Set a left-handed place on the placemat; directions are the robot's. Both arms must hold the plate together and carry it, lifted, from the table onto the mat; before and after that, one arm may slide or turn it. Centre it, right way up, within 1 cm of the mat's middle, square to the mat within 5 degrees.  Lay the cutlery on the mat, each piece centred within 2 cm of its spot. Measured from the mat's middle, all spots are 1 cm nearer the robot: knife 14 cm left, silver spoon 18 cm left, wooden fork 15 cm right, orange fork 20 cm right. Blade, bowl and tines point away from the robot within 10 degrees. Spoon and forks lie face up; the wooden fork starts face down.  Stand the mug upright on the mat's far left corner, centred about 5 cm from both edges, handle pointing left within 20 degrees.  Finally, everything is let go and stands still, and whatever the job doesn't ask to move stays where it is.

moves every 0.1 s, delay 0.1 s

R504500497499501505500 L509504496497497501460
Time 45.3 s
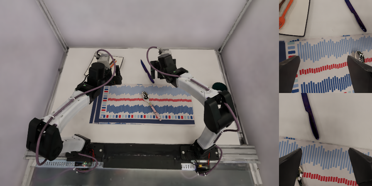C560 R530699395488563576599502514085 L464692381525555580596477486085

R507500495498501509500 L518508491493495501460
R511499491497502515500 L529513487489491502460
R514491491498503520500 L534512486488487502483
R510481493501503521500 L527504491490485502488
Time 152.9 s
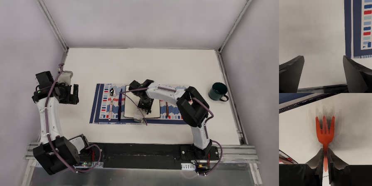C560 R510727356501600499404501529006 L409699349508584554599499487070

R509437493
R513453488498524497494
R515465487497548497494
R514473488498569498494
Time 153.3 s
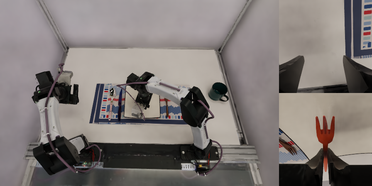C560 R508715357499600500407499536006 L409699349508584554599499487070

R514482489498580498494
R514487487497586498494
R513485486498589498494
R512482488499590499494
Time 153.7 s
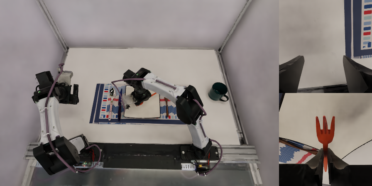C560 R508715357500600500451500587006 L409699349508584554599499487070

R511481489499591499494
R509481488499591499494
R507481488499591499494
R514482489499572499494
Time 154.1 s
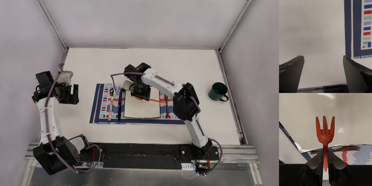C560 R510715358500600500531500595006 L409699349508584554599499487070

R521481491499553499494
R533481494500540499494
R544480495500534500494
R534474496503525501494
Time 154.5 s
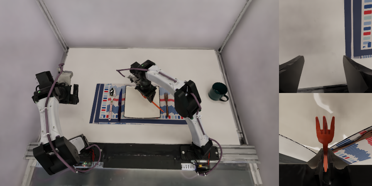C560 R517717357504600495575500567006 L409699349508584554599499487070

R533469501506523503494
R533470503507523503494
R527475498506518502494
R533476500505521501494
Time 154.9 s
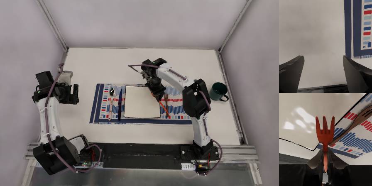C560 R528716357503600494588500548006 L409699349508584554599499487070

R536476503506523501494
R529477501505519501494
R534477501505521501494
R536478502506522501494
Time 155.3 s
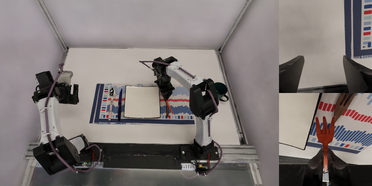C560 R538715359502600494595500530006 L409699349508584554599499487070

R529479498505518500494
R531486499505519500494
R531495501506519500494
R527497499505517500494
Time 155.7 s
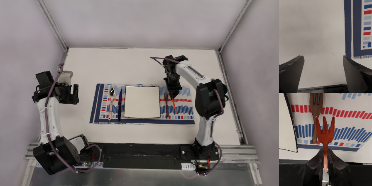C560 R547716361501600494599499512006 L409699349508584554599499487070

R519504500505513500494
R509505503507508500494
R503508501506505500494
R500506501506503500494
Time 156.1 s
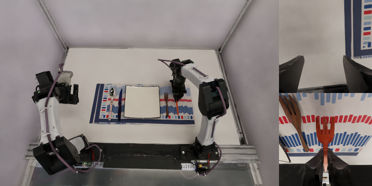C560 R554723360501600493600499500006 L409699349508584554599499487070

R499503503506503500494
R500501503505502500494
R500497501504502500494
R500497500503502500494
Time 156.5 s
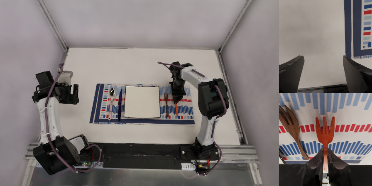C560 R554728361501600496600499500006 L409699349508584554599499487070

R501498498502502499494
R501499497
R501500497
R501501497
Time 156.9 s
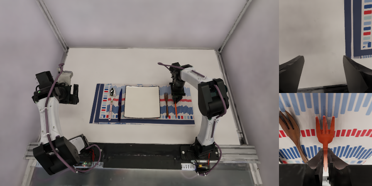C560 R554730361500600498600500500006 L409699349508584554599499487070

R501499497
R501496497
R501493497
R502492497
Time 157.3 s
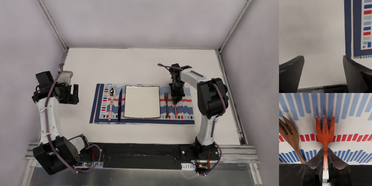C560 R554732362500600498600500500006 L409699349508584554599499487070

R502492496
R502492496
R501493497
R501493499
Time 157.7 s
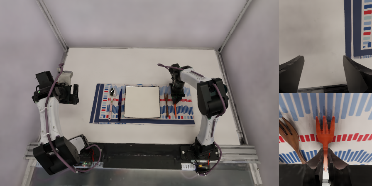C560 R553732361500600498600500498006 L409699349508584554599499487070

R501493499
R501494499
R501497499
hold
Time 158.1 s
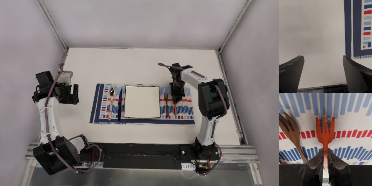C560 R553730361500600499600500497006 L409699349508584554599499487070

hold
hold
hold
R500504500
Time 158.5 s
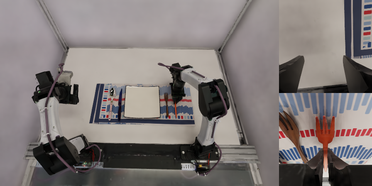C560 R554730361500600499600500498006 L409699349508584554599499487070

R500507500
R500508500
R500508501
R499506502500500500515
R499506503501500500515
R499506503501500500513
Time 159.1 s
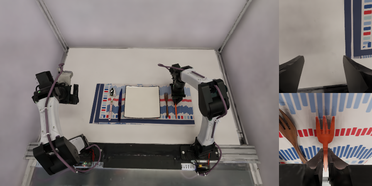C560 R554731360501600498600499498013 L409699349508584554599499487070

R499506503
R499505503
R499504503
R500504502
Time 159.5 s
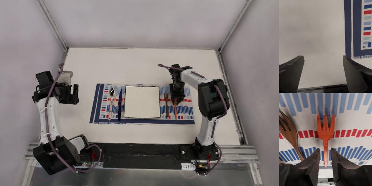C560 R554731361501600499600499498020 L409699349508584554599499487070

R500491500
R500479499
R500465498
R500451500
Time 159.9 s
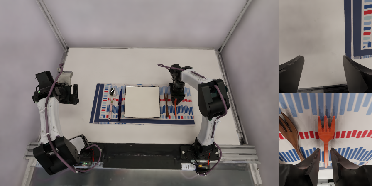C560 R554730361501600499600499498020 L409699349508584554599499487070

R511444505504503500500
R524441507507506498500
R538451509511510497516
R548462513513513496516
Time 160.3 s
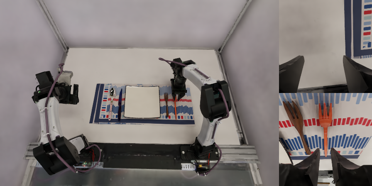C560 R555719363501600502600499496022 L409699349508584554599499487070

R548473514513512495512
R547481514513512494500
R546486514513511494500
R545487516514511495500
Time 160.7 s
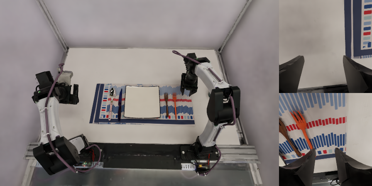C560 R569713367507599511598496481035 L409699349508584554599499487070

R546484520516511495500
R548483523518511494500
R546483522517510494500
R547483523518510493500
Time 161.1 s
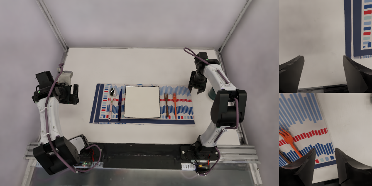C560 R581712371513597521595494468035 L409699349508584554599499487070

R548482524518510493500
R546482523518510493500
R546480523518510493500
R543480521517509493500
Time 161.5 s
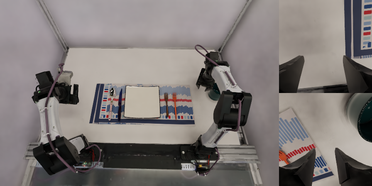C560 R594711376520593530590495457035 L409699349508584554599499487070

R539480520516508493500
R534481518514506494500
R526482514512504495500
R522482512511503495500
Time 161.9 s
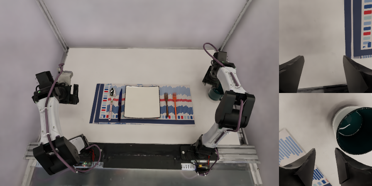C560 R603710380526589537586496449035 L409699349508584554599499487070

R520483511510503495500
R519483510509503495500
R520483509509503496500
R519484508509503496500
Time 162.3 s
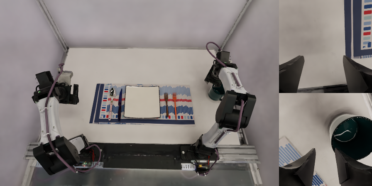C560 R607709382529587540584497446035 L409699349508584554599499487070

R519484508509503496500
R518484508508503496500
R515484507507502496500
R513485506507502496500
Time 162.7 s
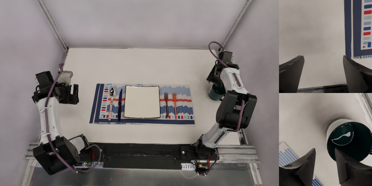C560 R610709383531586542583498444035 L409699349508584554599499487070

R511485506506501497500
R510485505506501497500
R510486504505501497500
R509486505505501497500
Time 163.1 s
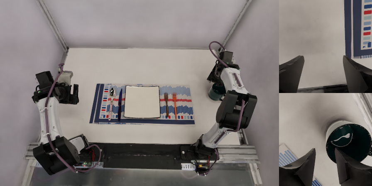C560 R610708384531585542582498443035 L409699349508584554599499487070

R508486504505501497500
R506487504505500498500
R503490504504499498500
R502494503
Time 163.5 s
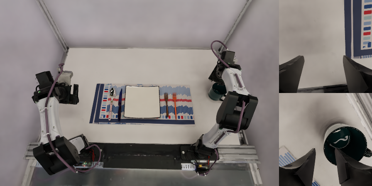C560 R612706384533583545582499442035 L409699349508584554599499487070

hold
R499502500
R499502500
R499502500
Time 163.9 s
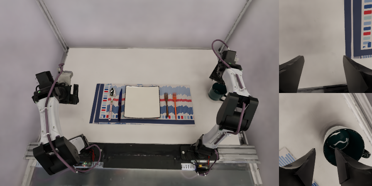C560 R613704385534581547582499443035 L409699349508584554599499487070

R499502500
R499502500
R499502500
R499502500
R499502500
R499502500
R499511500
R499520499
R499521499
R499524498
R499521501
R500522501
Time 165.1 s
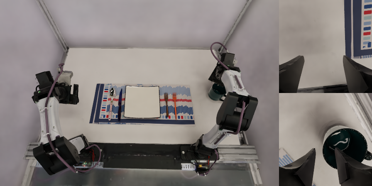C560 R613708384534581547582499443035 L409699349508584554599499487070

R499520500
R500519500
R499518500
R499520499
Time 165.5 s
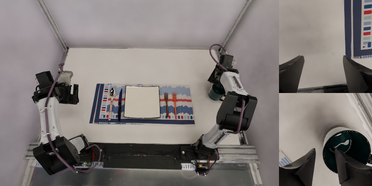C560 R613711385534581548582499443035 L409699349508584554599499487070

R499521499497501501500
R499522499497501501500
R499518499
R499515498
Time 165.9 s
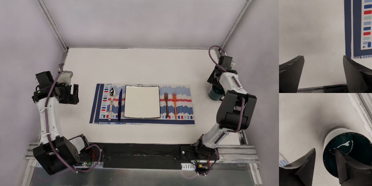C560 R613714385534581547582499443035 L409699349508584554599499487070

R499512497
R499511497
R499512497
R499511496
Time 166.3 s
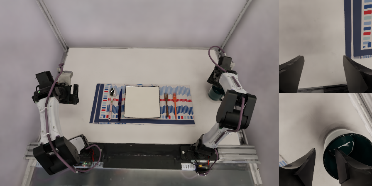C560 R613715385534581548582499443035 L409699349508584554599499487070

R499510497
R499507497
R500503499
hold
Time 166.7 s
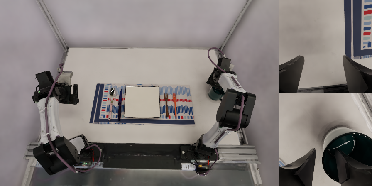C560 R613717384534582546582498443035 L409699349508584554599499487070

hold
hold
R500499500500500500464
R500499500500500500464
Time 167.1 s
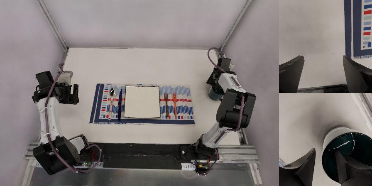C560 R613717384534582546582498442029 L409699349508584554599499487070

R500500500500500500476
R500499500500499500495
R500499500500499500495
R500499500500499500495
